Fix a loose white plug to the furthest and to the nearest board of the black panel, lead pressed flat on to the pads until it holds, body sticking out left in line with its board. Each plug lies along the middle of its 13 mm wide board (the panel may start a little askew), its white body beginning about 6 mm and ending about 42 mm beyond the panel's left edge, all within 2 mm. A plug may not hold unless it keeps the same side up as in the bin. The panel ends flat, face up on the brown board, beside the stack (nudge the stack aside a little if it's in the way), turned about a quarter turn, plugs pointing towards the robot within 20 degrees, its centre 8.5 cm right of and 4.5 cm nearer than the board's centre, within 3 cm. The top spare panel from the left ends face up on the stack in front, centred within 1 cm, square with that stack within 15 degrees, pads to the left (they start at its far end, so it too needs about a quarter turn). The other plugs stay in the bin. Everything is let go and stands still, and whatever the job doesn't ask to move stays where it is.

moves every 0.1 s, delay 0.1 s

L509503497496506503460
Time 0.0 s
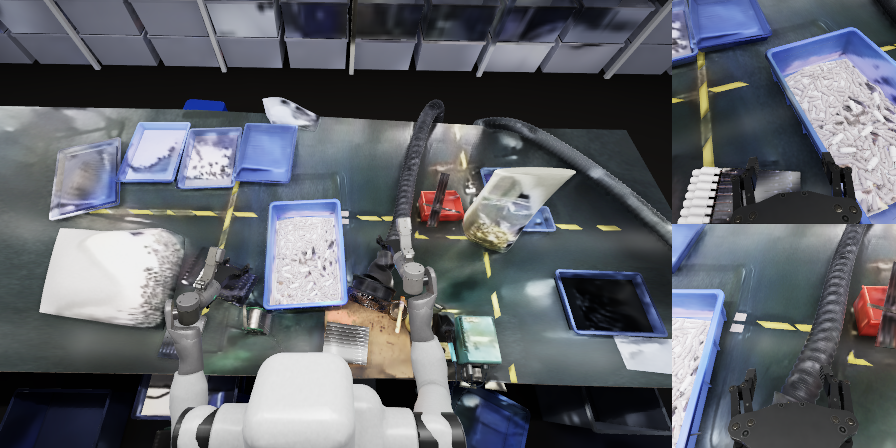C562 R552753373490557581599500513072e571745246 L416759348526558577595496471072e404745225

L518506494493512507460
L521506494492514509461
L521507493492514508480
L521507494492514508491
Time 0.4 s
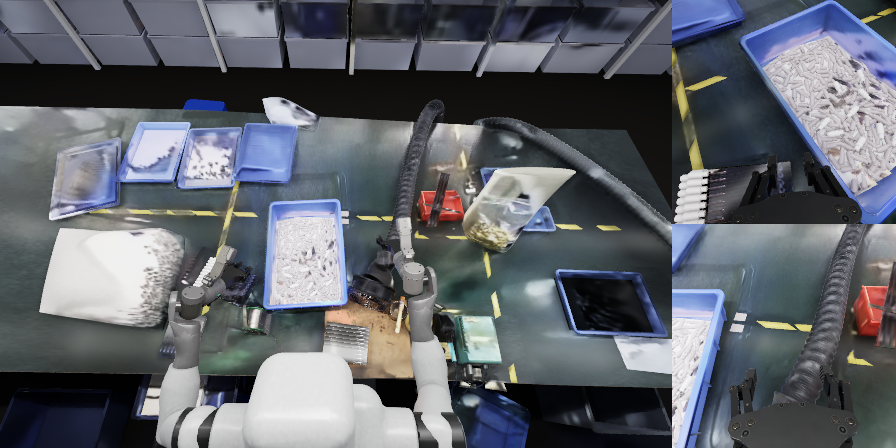C562 R552753373490557581599500513072e571745246 L424762345533569564589501454023e396740229

L520508494492514509500
L521507494492514509500
L520506493492514508500
L520506494492514508500
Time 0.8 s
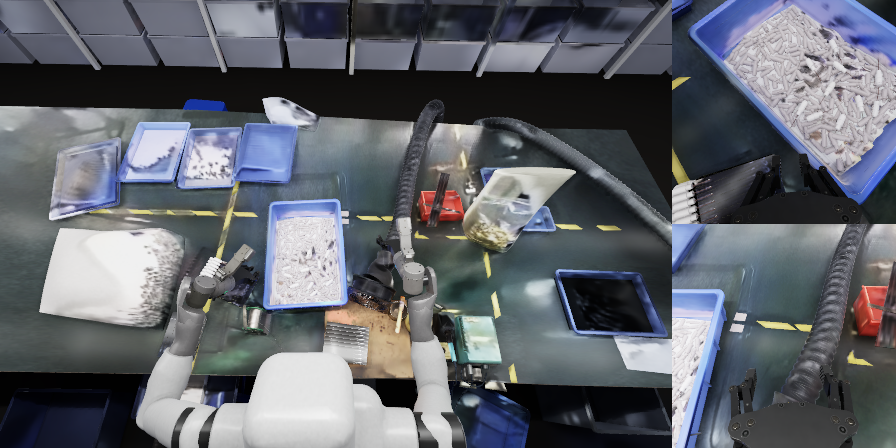C562 R552753373490557581599500513072e571745246 L433765342536580548577504436022e387732238

L519507494492514509500
L520506494492514509500
L520506495492514508500
L520506495492514508500
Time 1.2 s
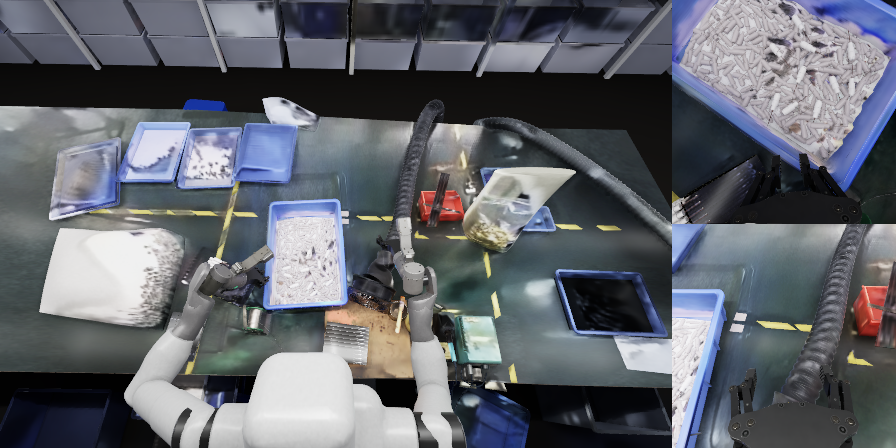C562 R552753373490557581599500513072e571745246 L442768338534589530562503421022e383723251

L519506495493514509500
L519505495493514509500
L520505495492514508500e504473537
L519505496493512507500e506473535
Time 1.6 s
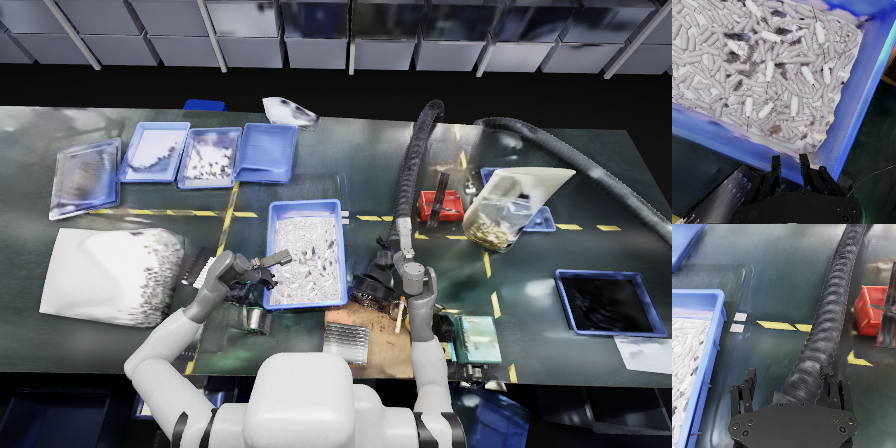C562 R552753373490557581599500513072e571745246 L451771334528595513544499410022e384715264

L513504498495510507500
L512503497495509506500
L507501499498505503500
L506501500499504502500
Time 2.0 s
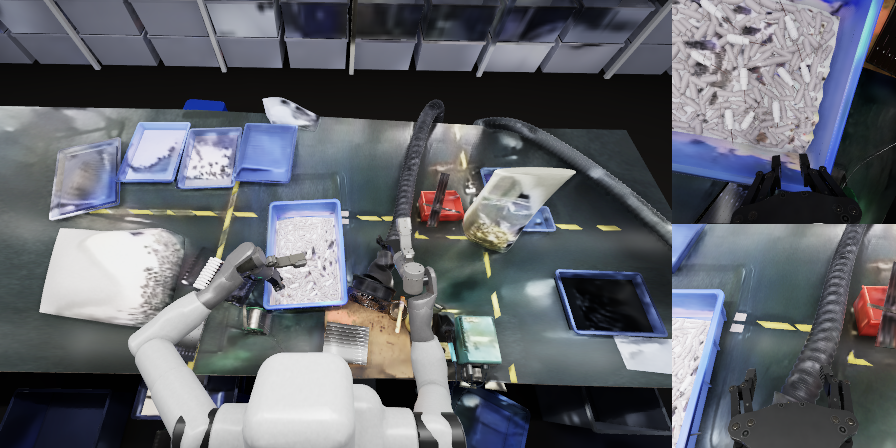C562 R552753373490557581599500513072e571745246 L455773333521598504534497406022e387708274

L506502499497505503500e504483514
L508502498497505503500e505480516
L503501501499504504500
L505501499498504503500
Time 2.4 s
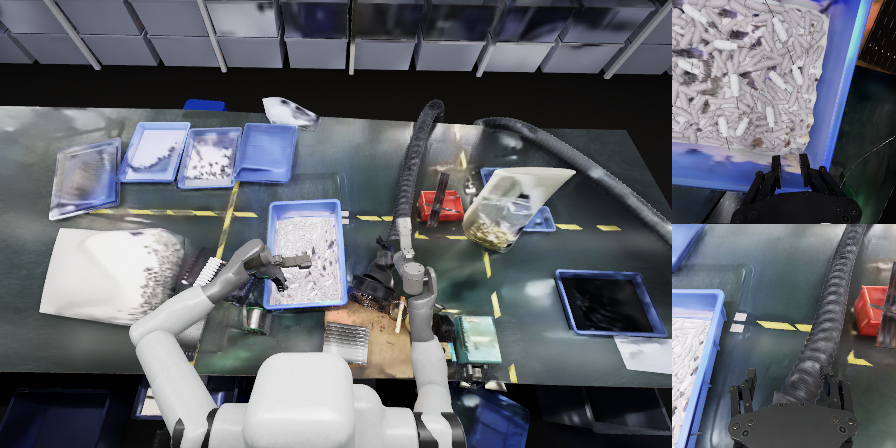C562 R552753373490557581599500513072e571745246 L458774332518598499528494404022e389703279

L506502499498505502500
L504501500499503502500e504486510
Le502487506
L498499503
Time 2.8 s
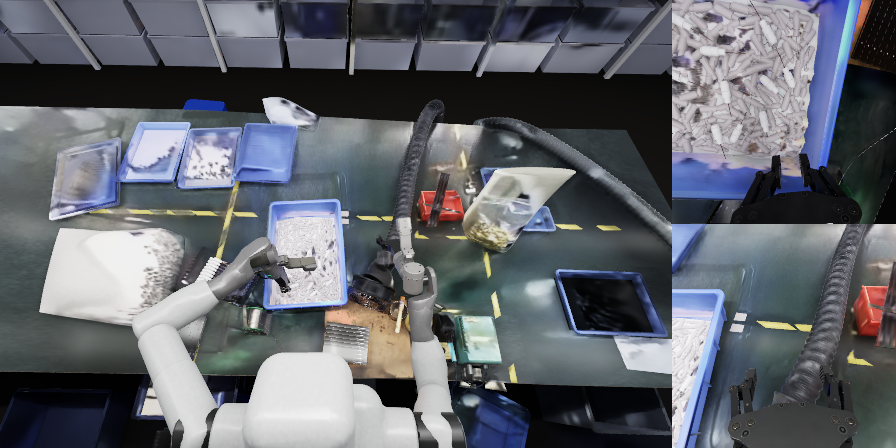C562 R552753373490557581599500513072e571745246 L459774331515599497524493403022e391700282

hold
hold
hold
L514504505500496501500
L528508509500491502500
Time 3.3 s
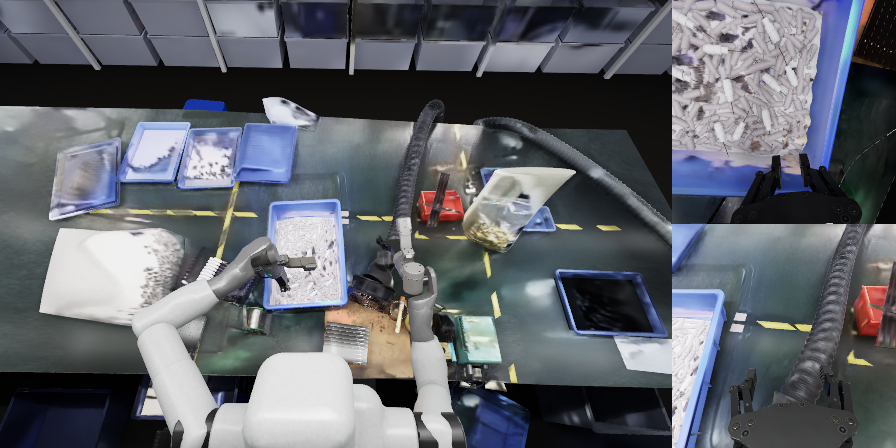C562 R552753373490557581599500513072e571745246 L460774332514599497526494404022e392698284

L536510509500490501500
L518507513502491504500e524464525
L521508515502490506500e532469525
L526508517502489506500e539480524
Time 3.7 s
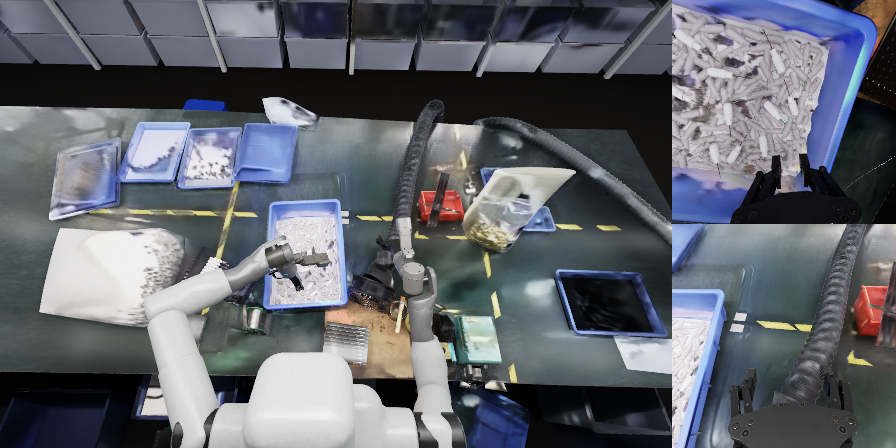C562 R552753373490557581599500513072e571745246 L472778334515599498537492407022e402691291

L530509516502490505500
L519506511501494503500
L521507508500493502500
L526510509500490503500e534501510
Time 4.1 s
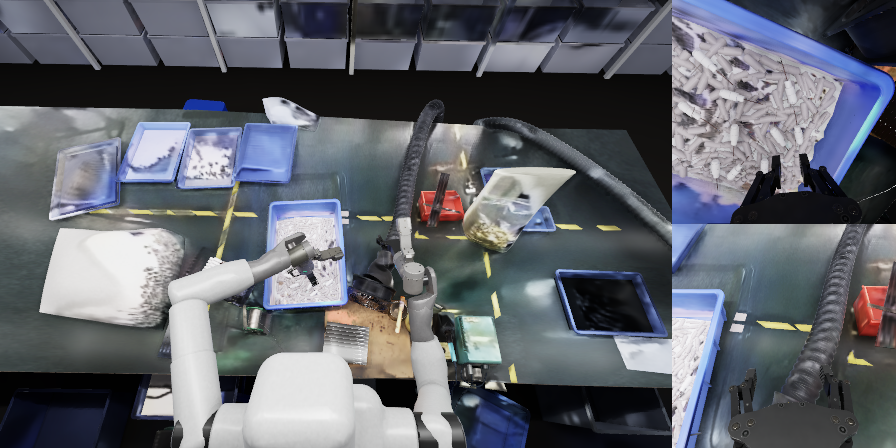C562 R552753373490557581599500513072e571745246 L483781339509600501551496414022e417688298

L530510509500492503500
L520507509501494502500
L514510505500493501500
L512513503500493501500e521497503
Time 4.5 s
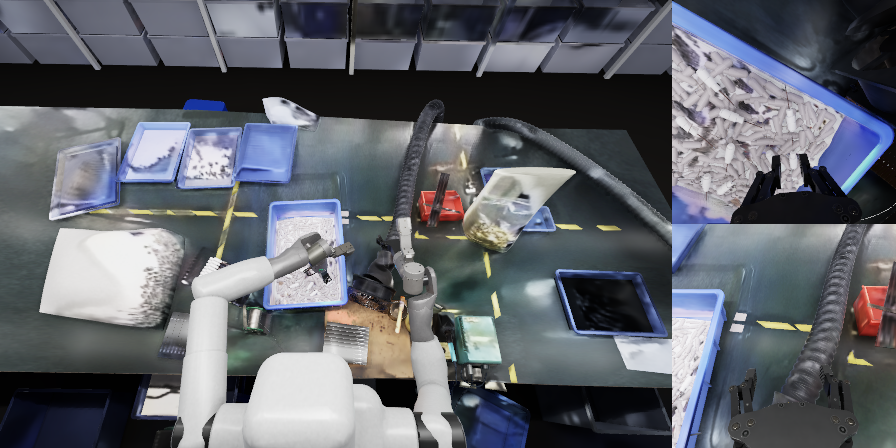C562 R552753373490557581599500513072e571745246 L492784342505600502559498420022e428689301

L511513502500495501500e521492503
L503509506501497503500
L502507504500497502500
L504507501500497501500
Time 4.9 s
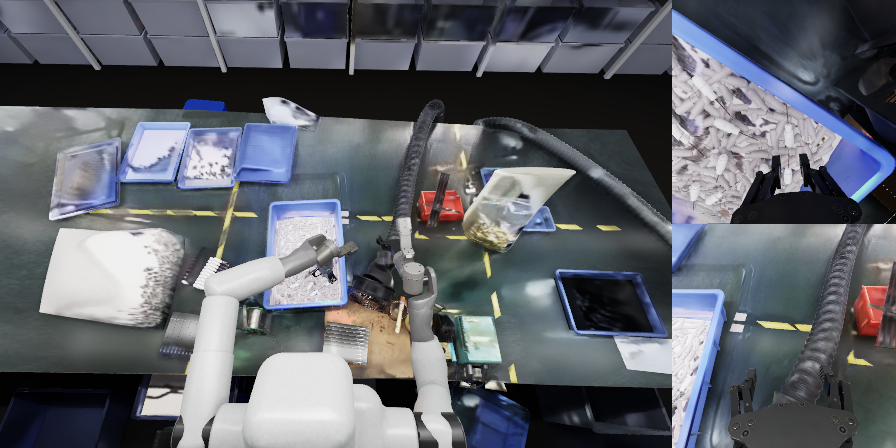C562 R552753373490557581599500513072e571745246 L496788343504600502565499424022e435689301

L504508500500497500500e512495501
L504507500500497500500e513493501
L501505504501498502500
L502504503
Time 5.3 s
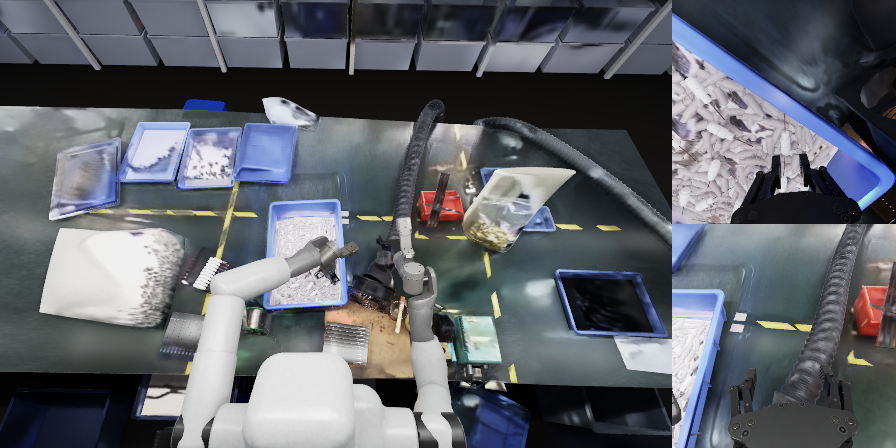C562 R552753373490557581599500513072e571745246 L497791343503600503569500427022e440688301

L502503500
L500502499
hold
hold
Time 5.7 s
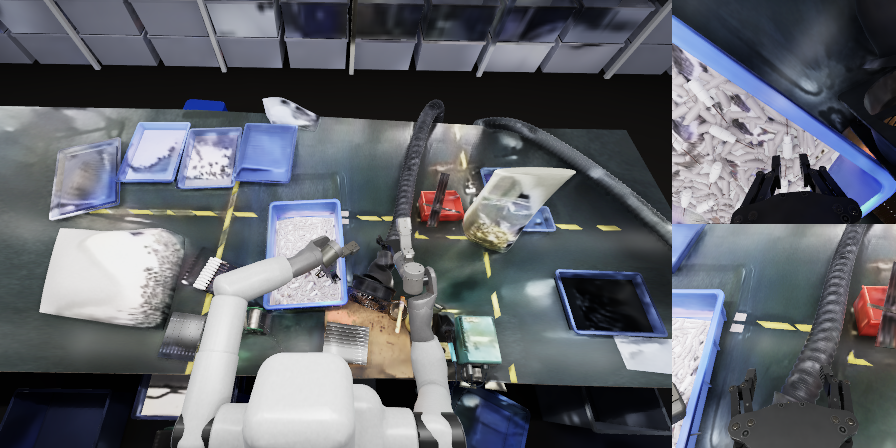C562 R552753373490557581599500513072e571745246 L498791343503600503569500427022e441688301

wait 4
L500503500
L500506499501500499500
L499505499
L498505499501500499500
L498506501502501498500
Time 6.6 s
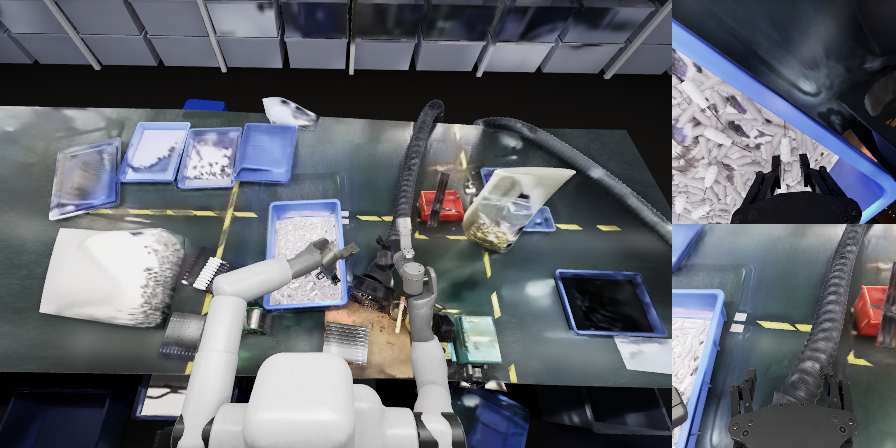C562 R552753373490557581599500513072e571745246 L498793343504600504569500427022e440689301

L498505499e498496500
L498505498e500496501
L498505501502501499500
L500504501
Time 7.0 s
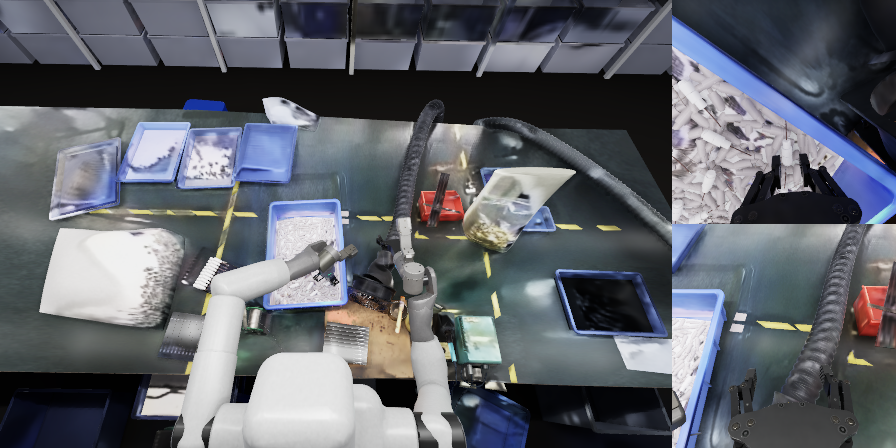C562 R552753373490557581599500513072e571745246 L498796343507600506568500426022e439689301

L498505499501500499500
L498506499501501499500
L497505499
L499505499
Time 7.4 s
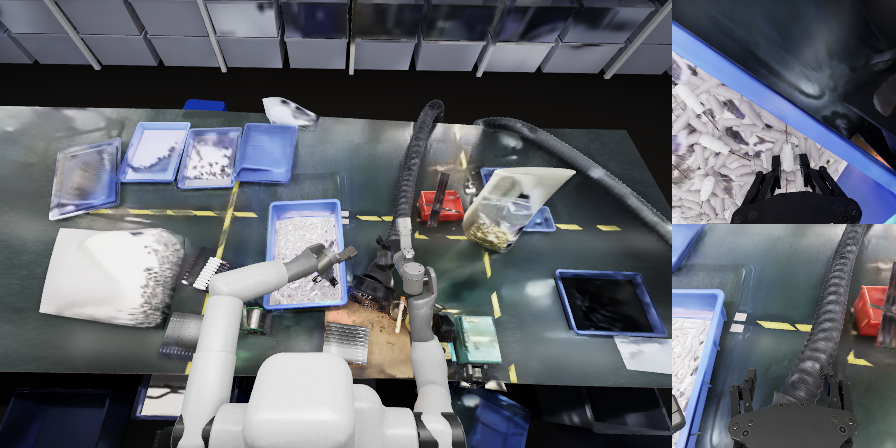C562 R552753373490557581599500513072e571745246 L497798343508599507567500426022e437690301

L500506500
L500506500
L500505500
L500504501
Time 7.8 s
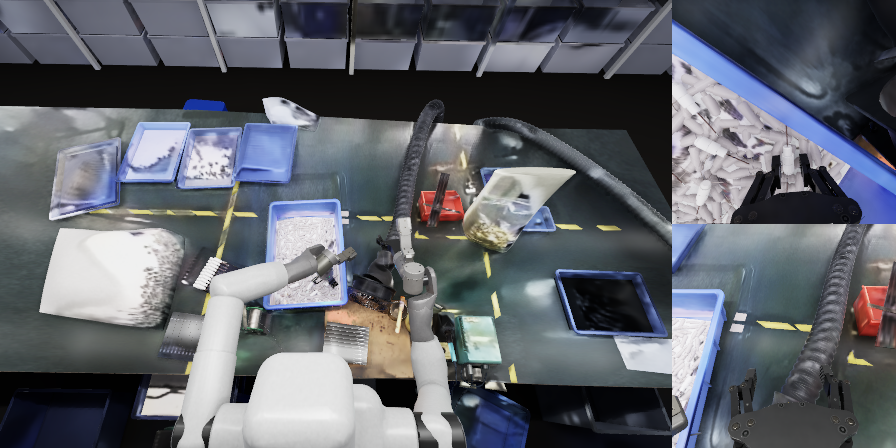C562 R552753373490557581599500513072e571745246 L497800343508599507567500426022e438691301

L501504501
L501504500
L500504500
L500504500
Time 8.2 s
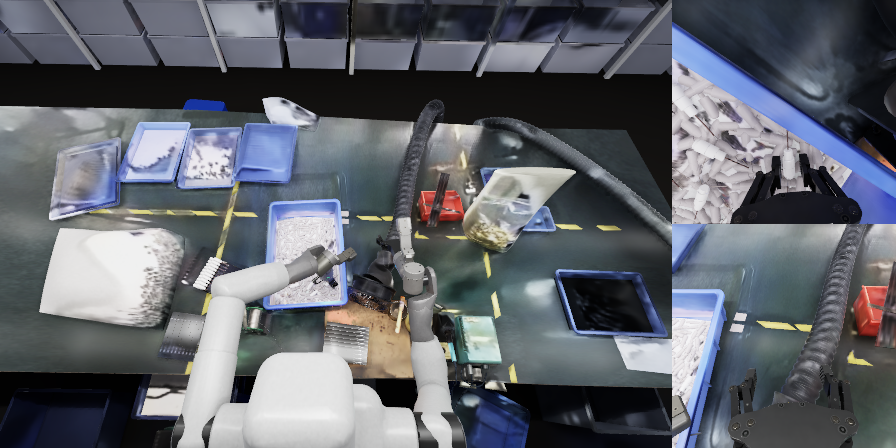C562 R552753373490557581599500513072e571745246 L497801343508599507567499426021e438692301

L500500500
L500500500
L500499500
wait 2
L500500500500500500479
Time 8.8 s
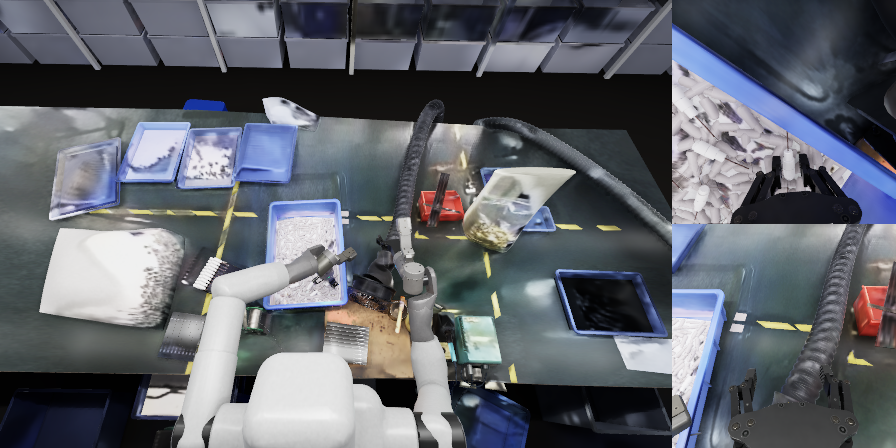C562 R552753373490557581599500513072e571745246 L497801343508599507567500426021e438692301

L500500500500500500479
L500501500500500500490
L500502500500500500491
L500502500500500500491
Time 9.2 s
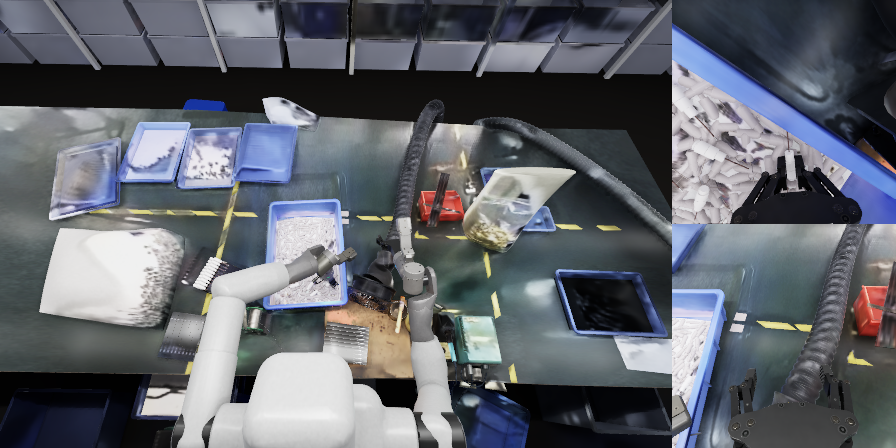C562 R552753373490557581599500513072e571745246 L497801343508599507567500426010e438691301

L500501500500500500491
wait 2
L500479498500506500491
L499458496500511499491
L495449490501513499491
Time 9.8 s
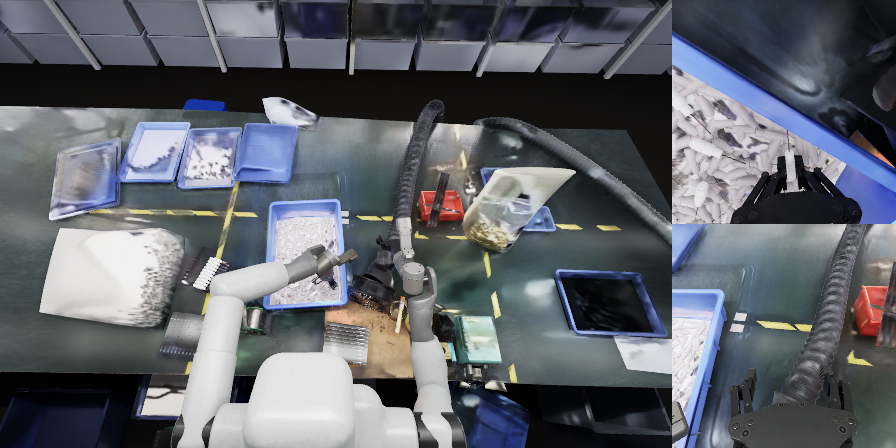C562 R552753373490557581599500513072e571745246 L497794341509599505560499420010e435687301

L493452480501513499491
L493465471501512499491
L492475471501510499491
L492481472500509500491
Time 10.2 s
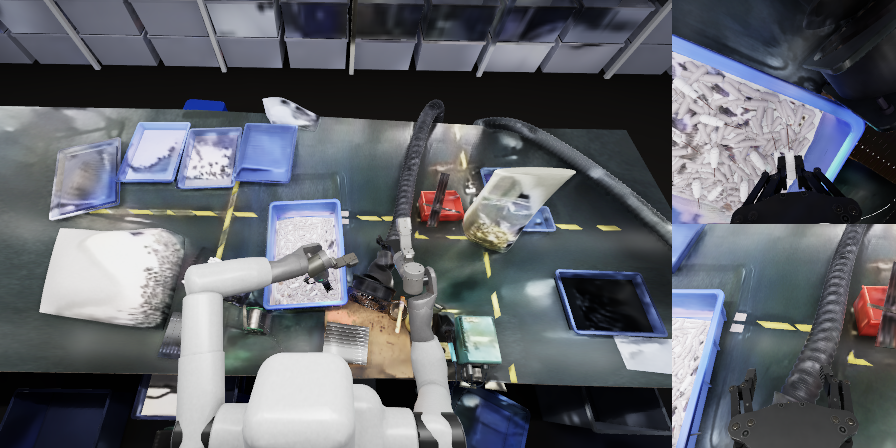C562 R552753373490557581599500513072e571745246 L493780330510599504546499411010e426674300

L491487472501509500491e486478494
L490493469501509499491e486480494
L486497468500509500491
L488499468500508500491
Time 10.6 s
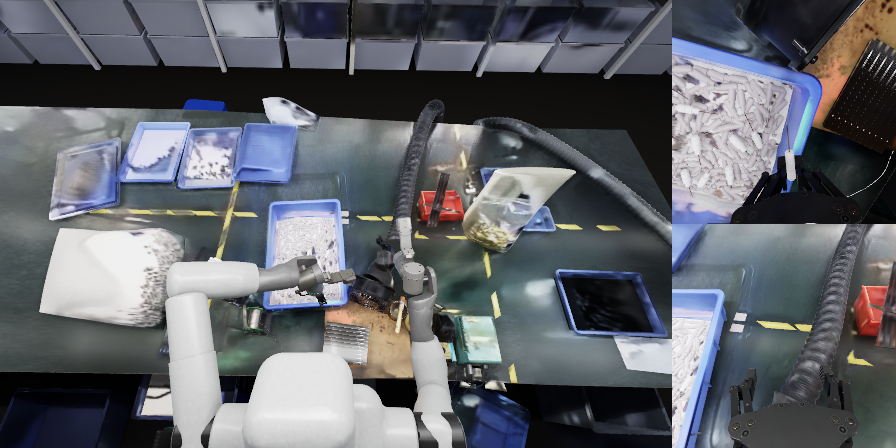C562 R552753373490557581599500513072e571745246 L490777320511599504536500407010e420668299

L490501466500508500491
L490502467500509500491
L492504467500509500491
L494506466500509500491
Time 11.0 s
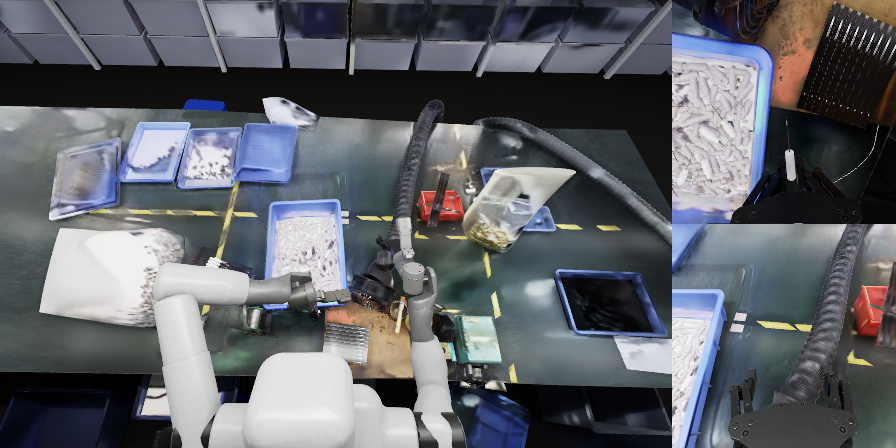C562 R552753373490557581599500513072e571745246 L485779305512599503522500402010e415667297

L495507466499509500491
L498511466499508499491
L501513466500508499491
L501513466499508500491
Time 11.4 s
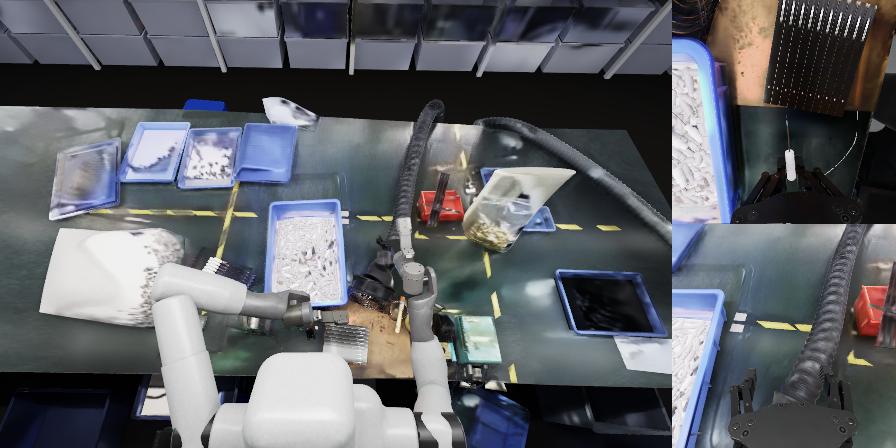C562 R552753373490557581599500513072e571745246 L484783292513599502510500400010e414669297

L502515467499509500491
L502516469500509500491e502524503
L501515471499508500491e501526502
L503510479498505499491
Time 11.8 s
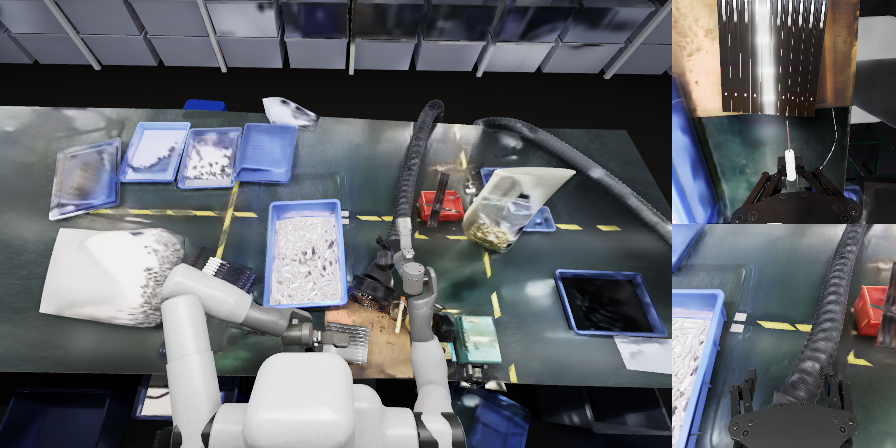C562 R552753373490557581599500513072e571745246 L484789279513599499497500400010e416676298

L502511490500504500491
L501513494500504500491
L500513495500504500491
L499510497e498514499
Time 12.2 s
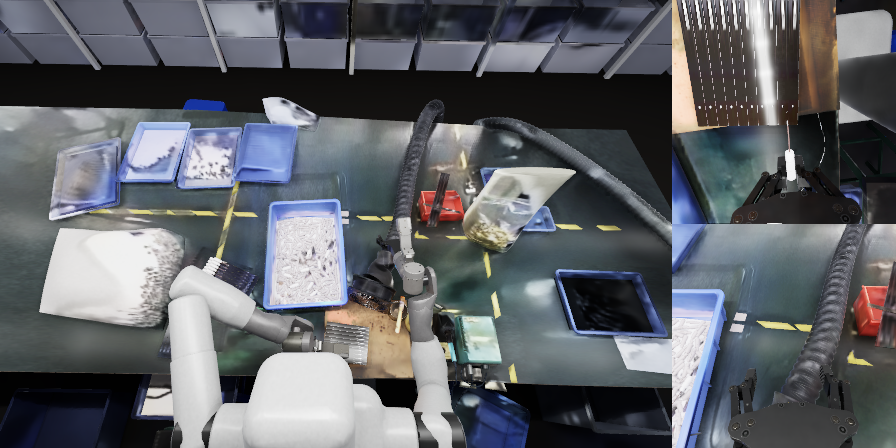C562 R552753373490557581599500513072e571745246 L485793277513599499492500400010e417680299

L500508497499502500491e496514498
L501507498
L501506499500501500491
L501506498500502500491
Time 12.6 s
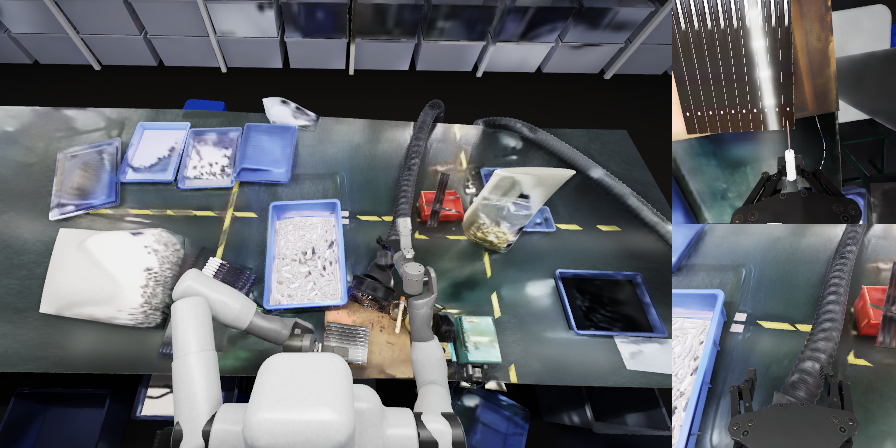C562 R552753373490557581599500513072e571745246 L485797275513599498489499401010e417685299

L500506498
L500504499500501500491e497508498
Le496507498
hold
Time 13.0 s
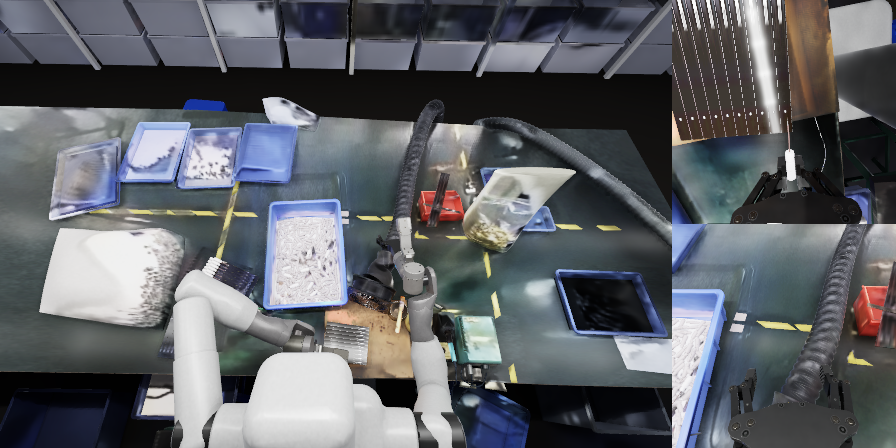C562 R552753373490557581599500513072e571745246 L485799274513599498486499401010e417686299

hold
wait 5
L501502501500501501491
L502504501500501502491
L503505500501501502491
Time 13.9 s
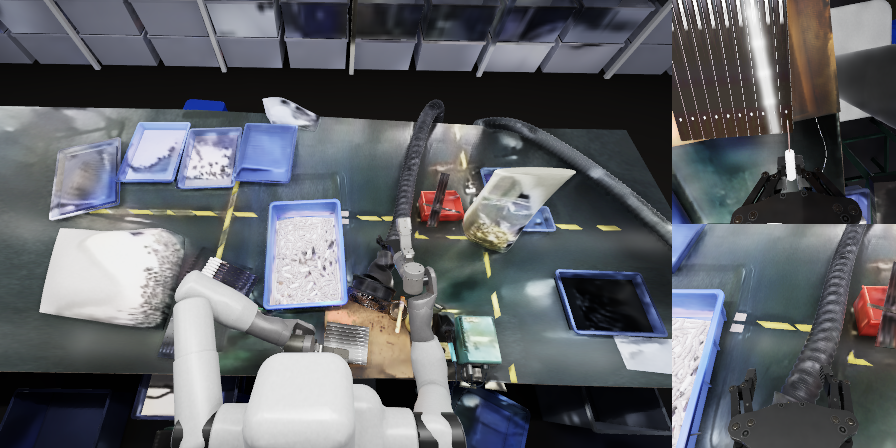C562 R552753373490557581599500513072e571745246 L485800275511599498486499401010e418687299

L503505499501501502491
L503505498
L502505499
L501505499
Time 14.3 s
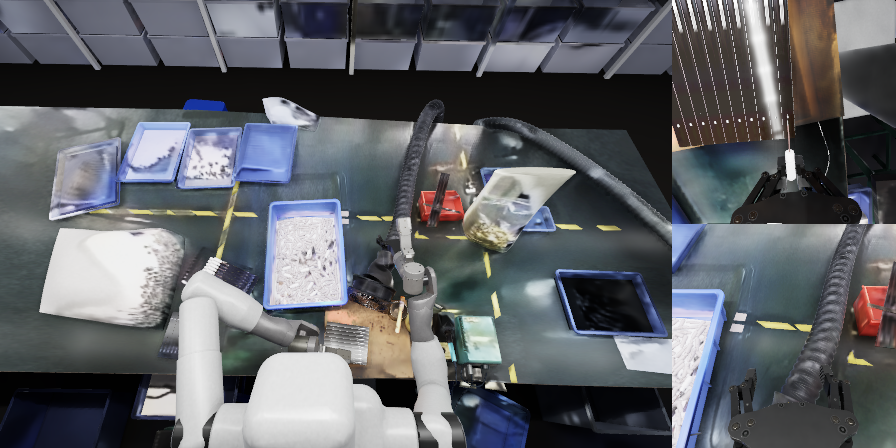C562 R552753373490557581599500513072e571745246 L486801275510600499486500401010e420689299

L500505499
L499504498
L499504499
L500504499
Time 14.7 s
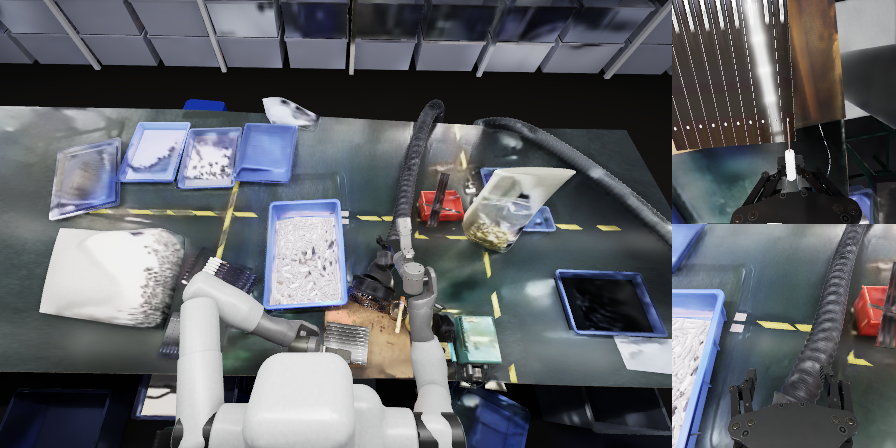C562 R552753373490557581599500513072e571745246 L486803276510600499486500401010e421690299

L500503498
L500503498
L500504499
L500504499
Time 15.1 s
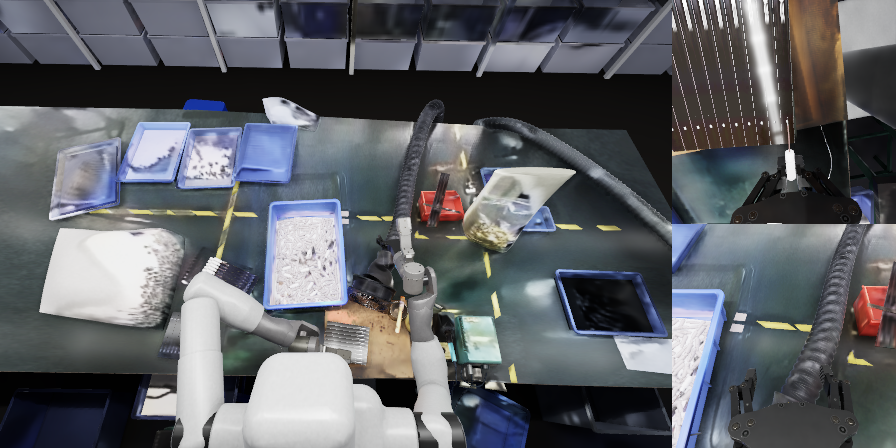C562 R552753373490557581599500513072e571745246 L486803275510600499486500401010e421690299

L500504498
L500503498
L500503498
L500504498
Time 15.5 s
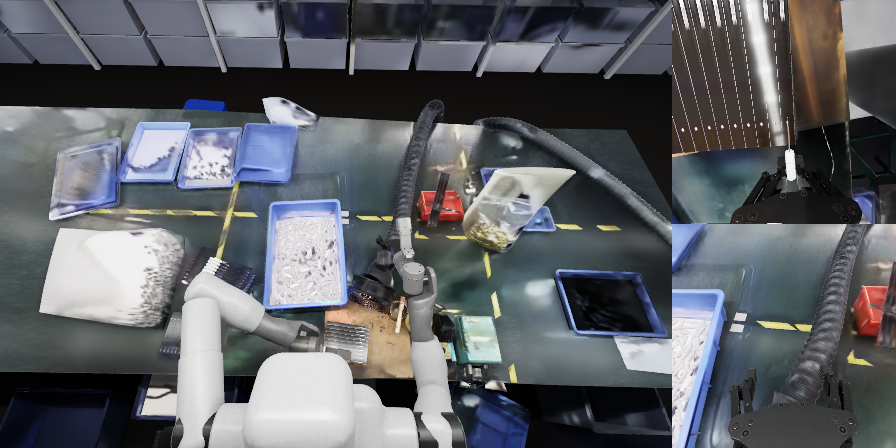C562 R552753373490557581599500513072e571745246 L486804276510600499486500401010e421691299

L500500500
hold
hold
hold
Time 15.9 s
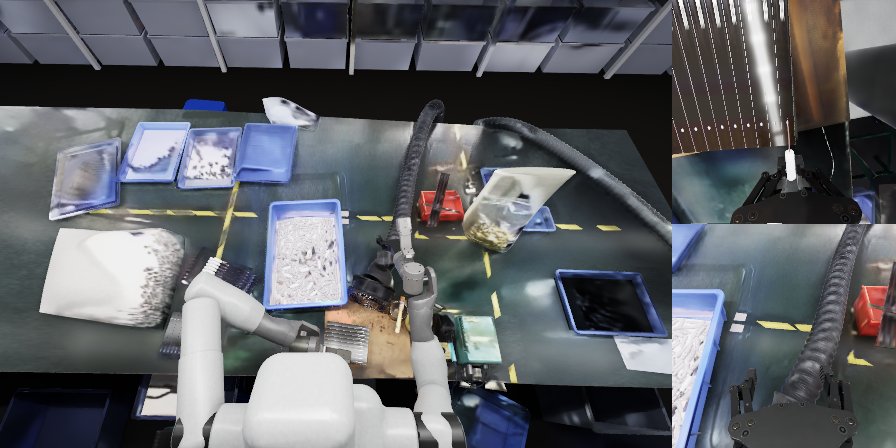C562 R552753373490557581599500513072e571745246 L486804276510600498486500401010e421690299

L500496500
L500491500
L500493500
L501497500
hold
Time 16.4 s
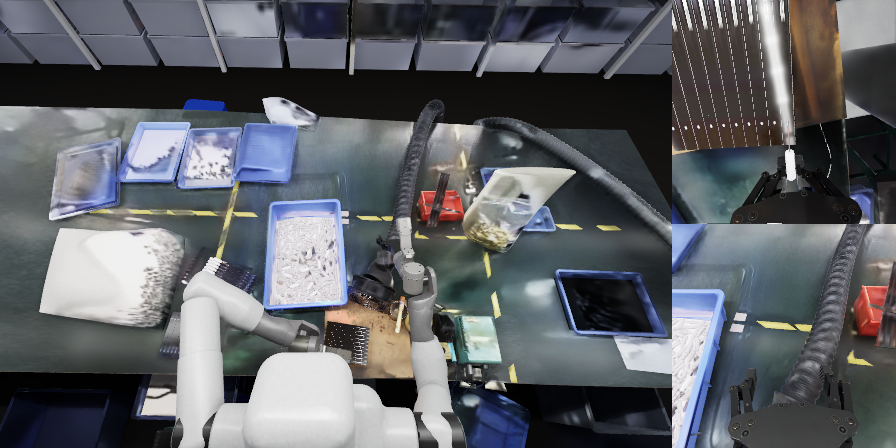C562 R552753373490557581599500513072e571745246 L486802275509600498485500401010e421689299

hold
L500502500500500500514
L500506500500500500512
L500504500500500500509
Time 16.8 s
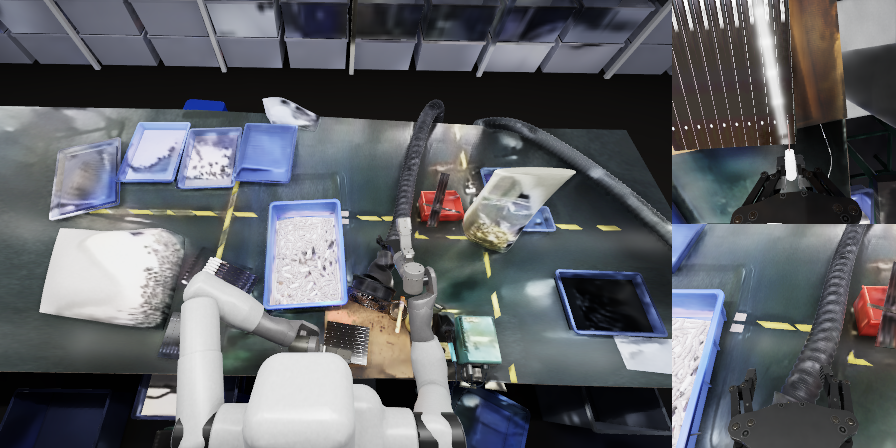C562 R552753373490557581599500513072e571745246 L486803276510600499486500401020e421689299

L500501498
L500491498
L500483498
L500467507501501500500
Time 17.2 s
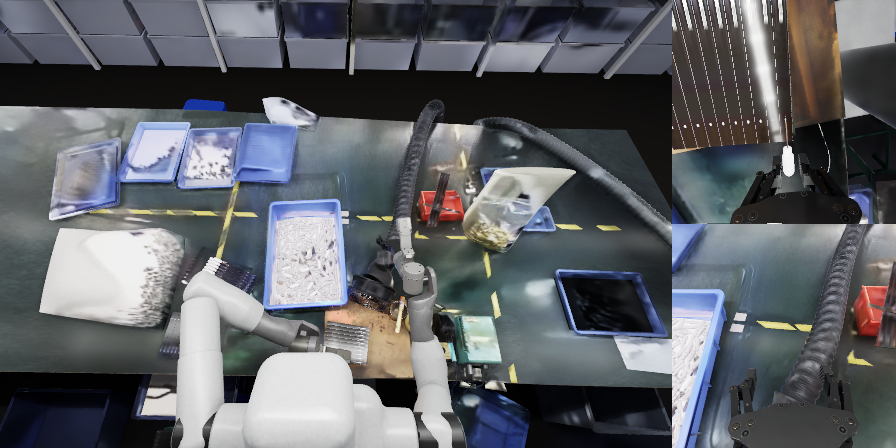C562 R552753373490557581599500513072e571745246 L486800275509600498485499401020e420686299

L499455513501503500500
L499463525501503500500
L497476532501502500500
L496483536502502501500
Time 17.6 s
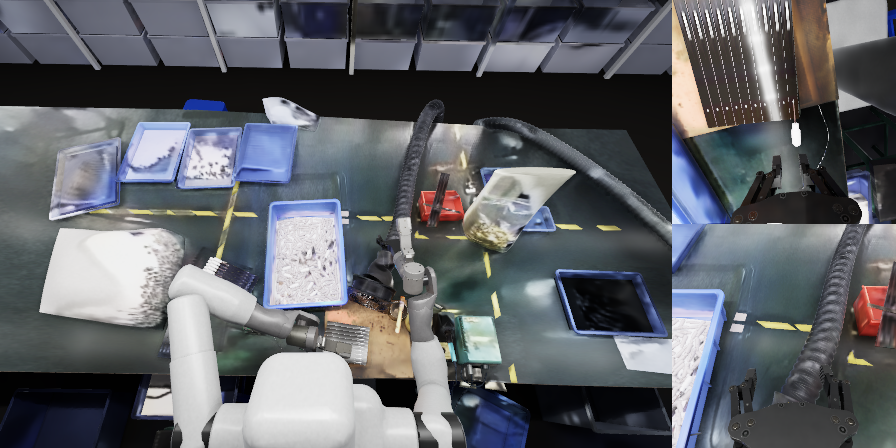C562 R552753373490557581599500513072e571745246 L485787281509600497482499402020e417676299

L495485536e502470497
L493487536501502501500e502473496
L491488537
L489491535501501501500
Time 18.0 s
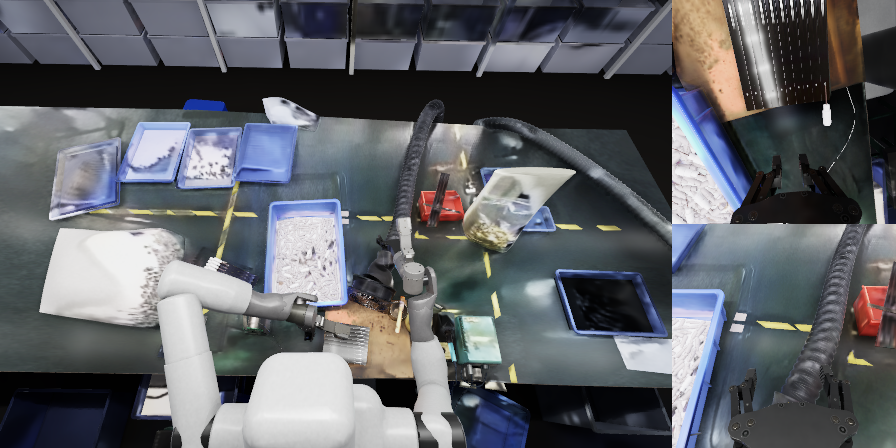C562 R552753373490557581599500513072e571745246 L483781296508600498478499402020e417665297

L486493535501502501500
L484493535
L482495534501501501500e488501496
L480498534e486506497
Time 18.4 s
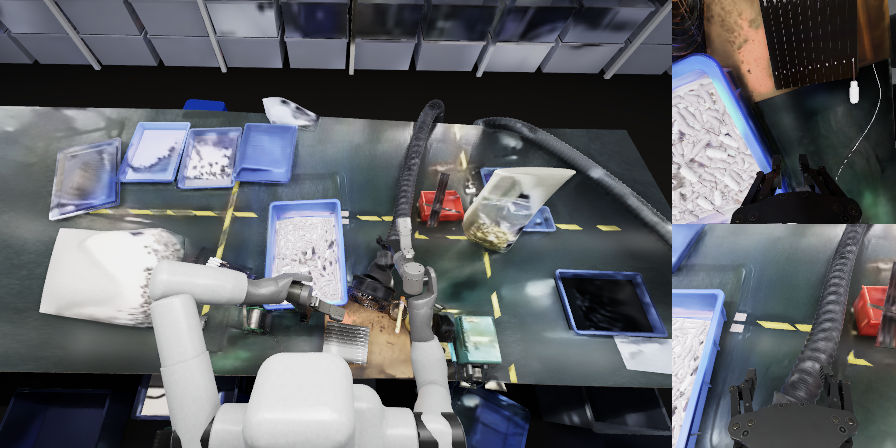C562 R552753373490557581599500513072e571745246 L478778311506600499474501403020e416660295

L482499529500501500500
L480499530
L478499532500501502500e491507498
L478499532500501502500e489512499
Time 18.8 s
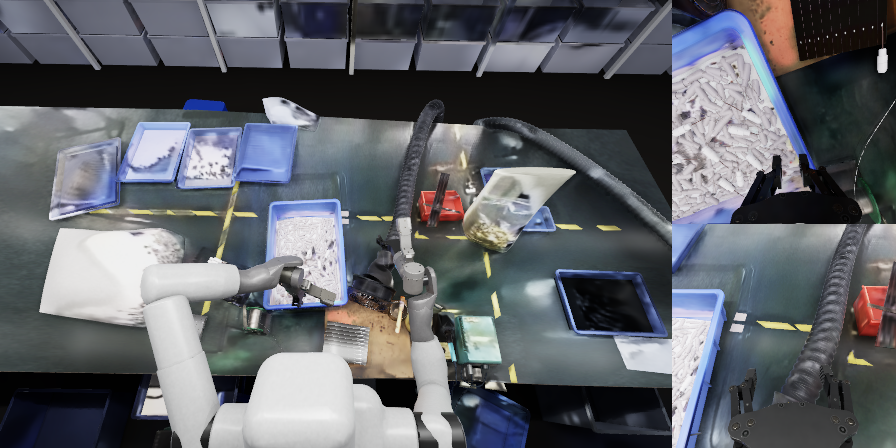C562 R552753373490557581599500513072e571745246 L470777324505600499471500404020e412661295

L483502529500501500500
L482503530
L480504530500501501500
L481509529500502501500e496519503
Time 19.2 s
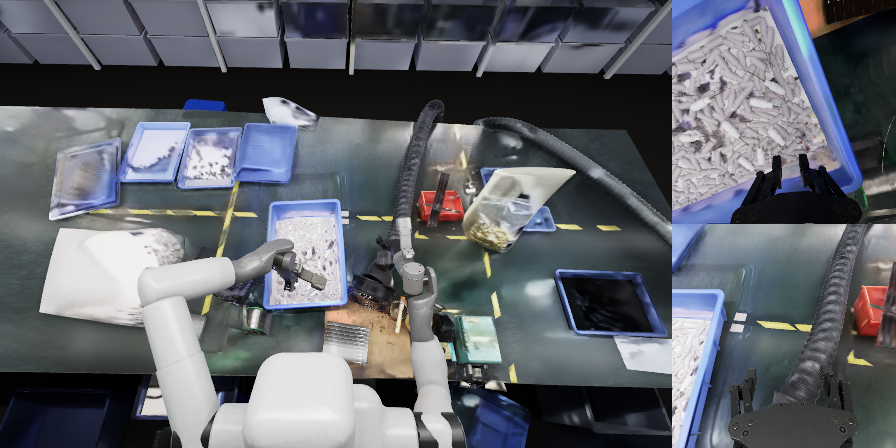C562 R552753373490557581599500513072e571745246 L464777334505600499469500405020e410664295

L483514527e496525503
L487516521499500499500
L491511516
L494512510500501501500
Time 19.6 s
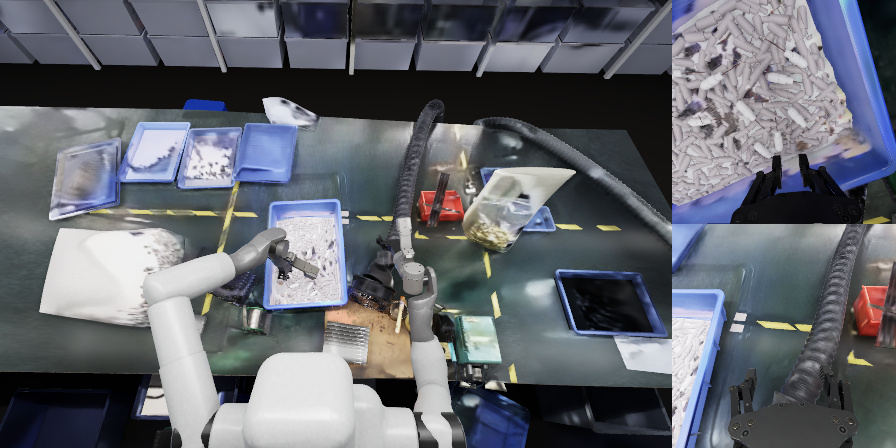C562 R552753373490557581599500513072e571745246 L458782346505600499467501405020e410672296

L495515506
L496515504500502501500e499518501
L497512503e498517500
L500510501
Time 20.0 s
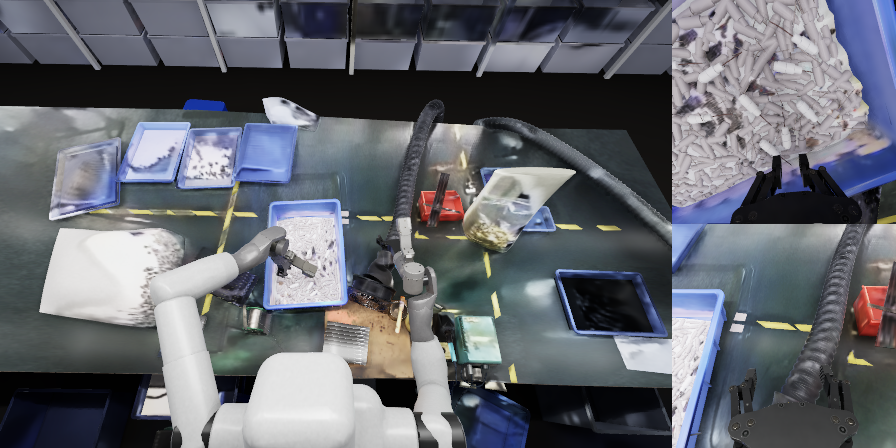C562 R552753373490557581599500513072e571745246 L456786348503600500465501406020e411676297

L499508502
L499508503
L500508502
L499508502
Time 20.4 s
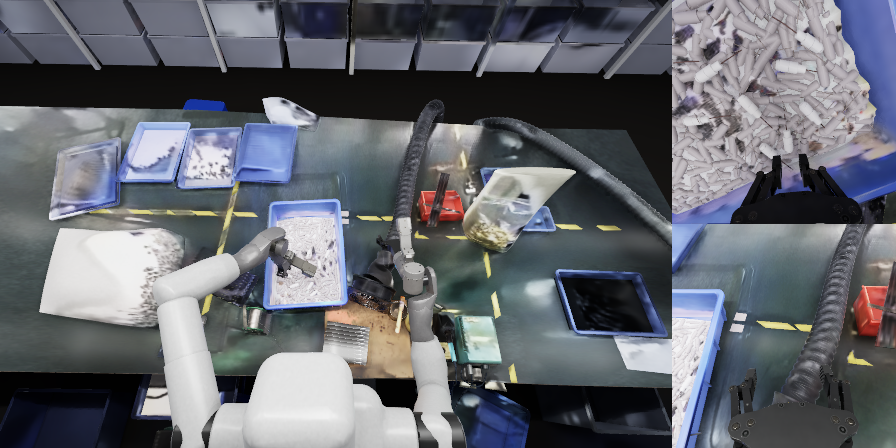C562 R552753373490557581599500513072e571745246 L455790350504600499465500406020e411679297

L499506501500501500500
L500503501
hold
L500502499
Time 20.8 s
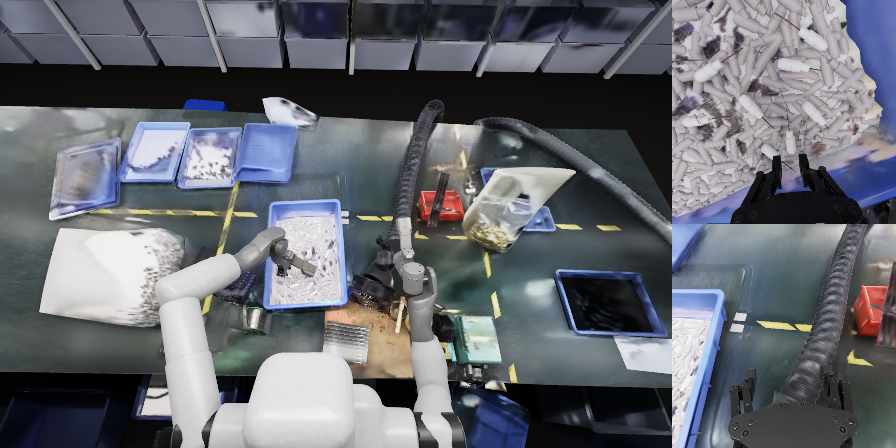C562 R552753373490557581599500513072e571745246 L455790350504600499465501406020e412680297

L500502499
L500502499
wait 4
L500503499
L500506499499499500500
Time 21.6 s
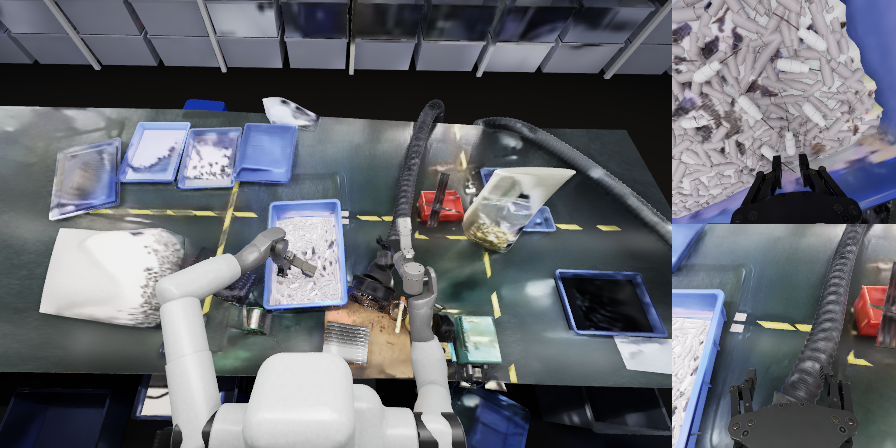C562 R552753373490557581599500513072e571745246 L455791350504600499465501407020e412680297

L499506499
L500505499500498500500
L500506498
L500506498499498499500
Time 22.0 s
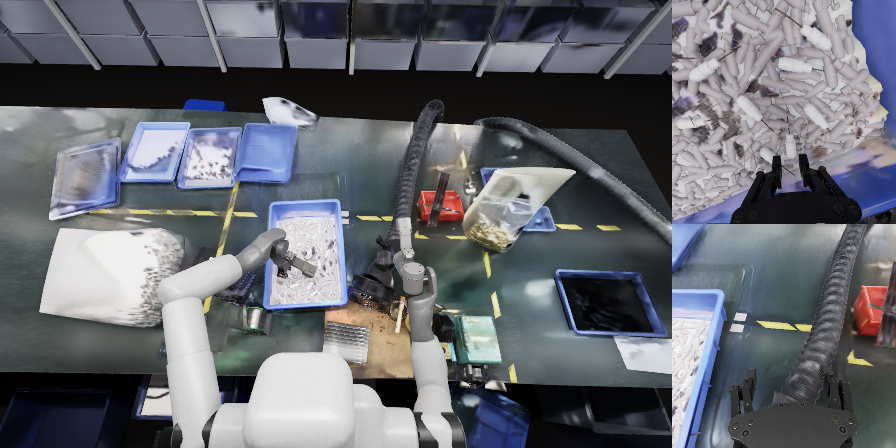C562 R552753373490557581599500513072e571745246 L455794350503600499466501406021e413682298

L500506498
L500506499500498500500
L502505499
L502505499499498499500e498508499
